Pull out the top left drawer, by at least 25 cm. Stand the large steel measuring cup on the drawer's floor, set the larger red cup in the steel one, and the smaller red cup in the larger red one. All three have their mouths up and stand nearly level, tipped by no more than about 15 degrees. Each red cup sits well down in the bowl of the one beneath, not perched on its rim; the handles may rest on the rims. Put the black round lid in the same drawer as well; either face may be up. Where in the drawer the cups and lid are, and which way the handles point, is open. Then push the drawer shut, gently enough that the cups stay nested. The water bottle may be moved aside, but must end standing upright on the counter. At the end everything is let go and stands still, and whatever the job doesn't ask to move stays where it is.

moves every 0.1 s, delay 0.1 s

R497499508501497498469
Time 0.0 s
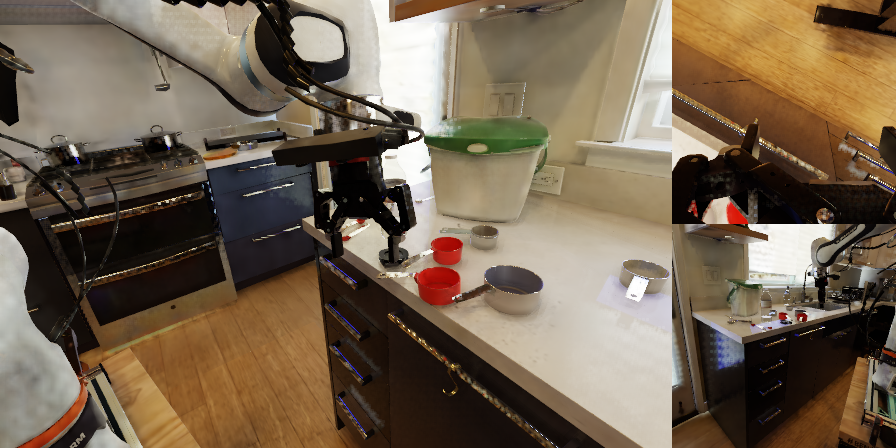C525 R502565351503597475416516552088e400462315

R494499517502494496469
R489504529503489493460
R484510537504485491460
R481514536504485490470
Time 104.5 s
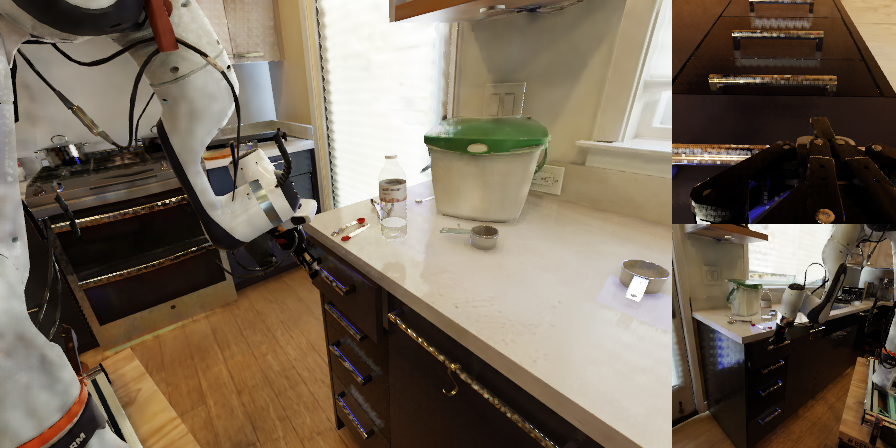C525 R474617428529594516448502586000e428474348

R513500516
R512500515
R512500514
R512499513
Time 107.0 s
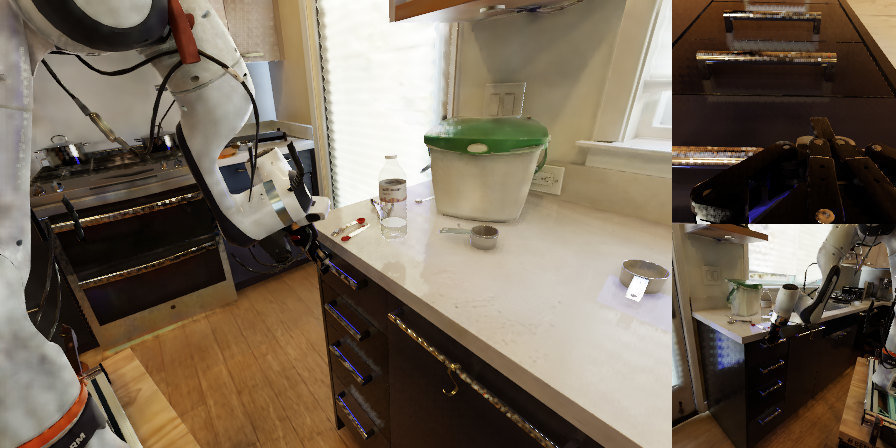C525 R480618433528594517447500585000e431477350

R460457475500500499540
R456443467499501499540
R455438458498500499540
R466456454496500498540
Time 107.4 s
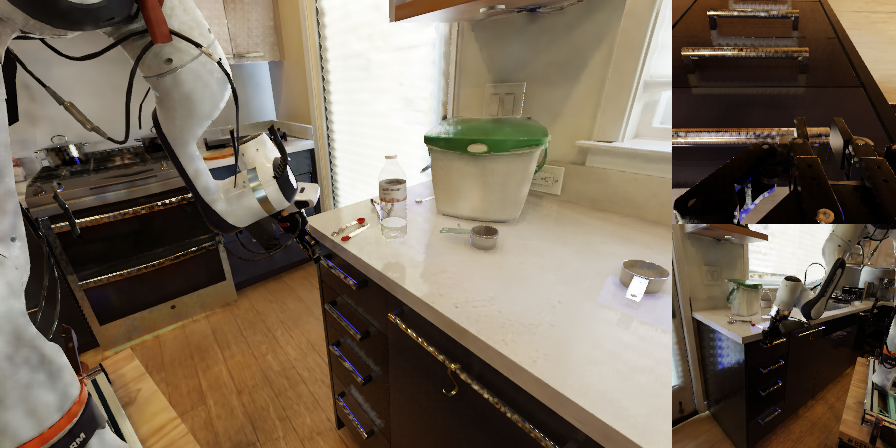C525 R473607436527594522447496584027e424472346

R477477454495501498540
R485496458494501499540
R490507465494502500537
R491510470495501501527
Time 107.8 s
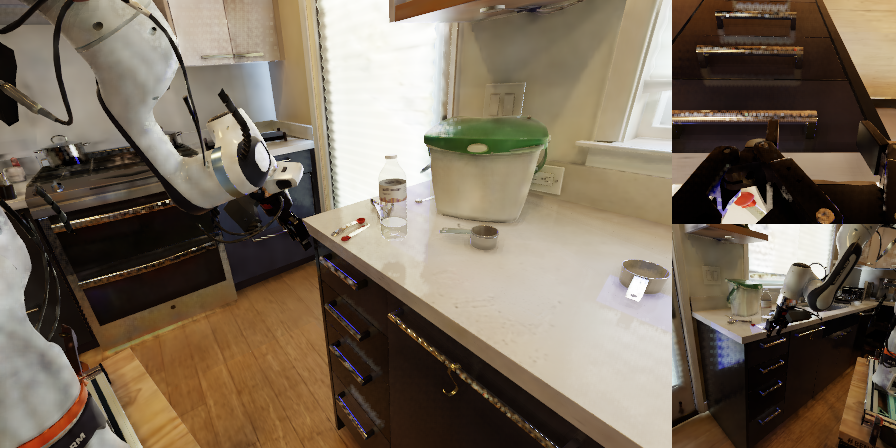C525 R468596432529593522446497584066e411466338

R491510474495501501518
R492506478496501500508
R494502485
R497499492
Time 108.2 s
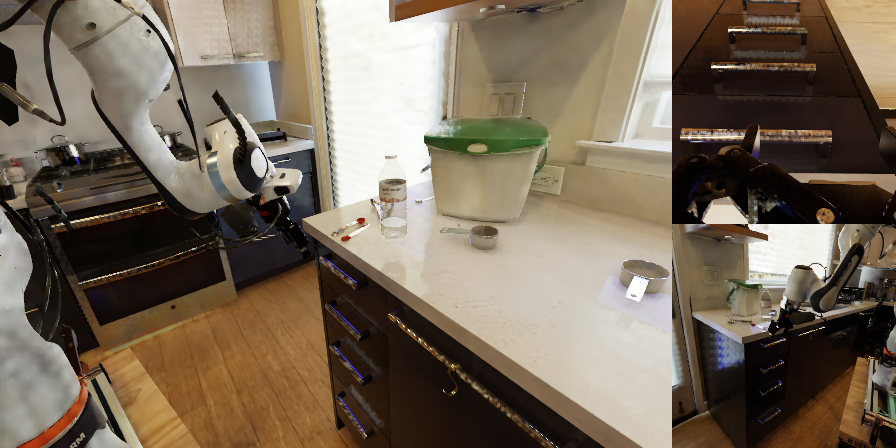C525 R467599426528594519446499584088e410465337

R499497497
hold
R501500502
R501501503
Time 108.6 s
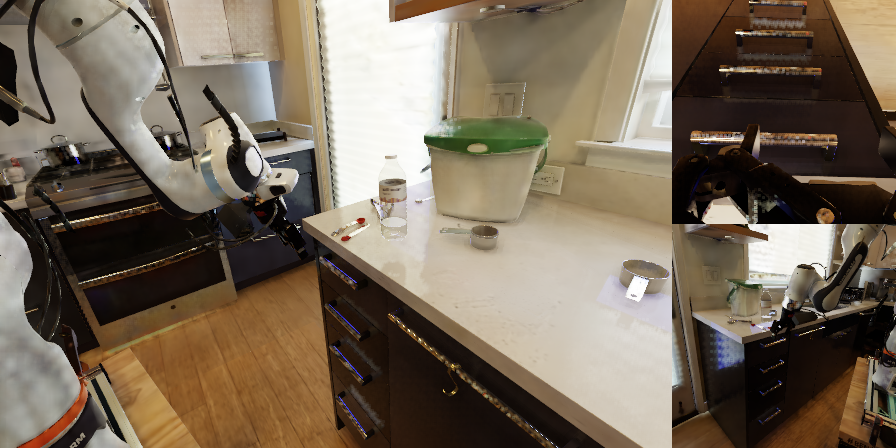C525 R466598424529594518446501584088e408464335

R500502503
R500502503
R500502503
R500502503
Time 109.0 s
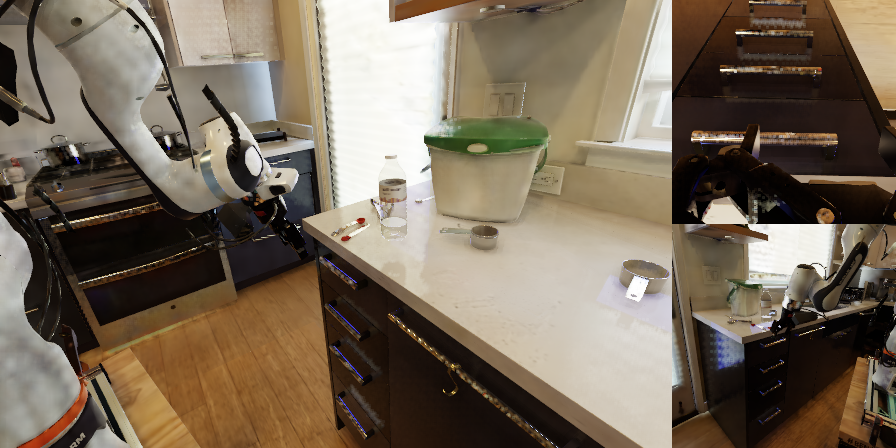C525 R466598424529594518447500585088e408464335

R501502503
R501502503
R501502503
R501501503
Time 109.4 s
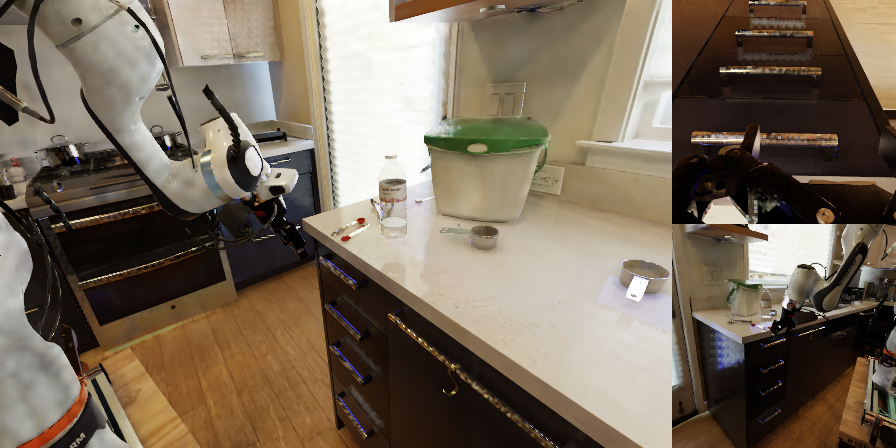C525 R466598424529594518447500585088e408464335

R501501503
R501500503
hold
hold
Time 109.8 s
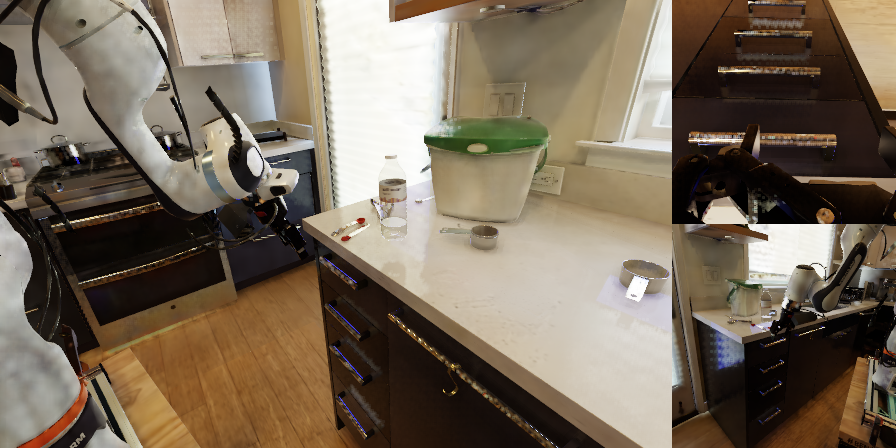C525 R466599425529594518447500585088e409465336

hold
hold
hold
hold
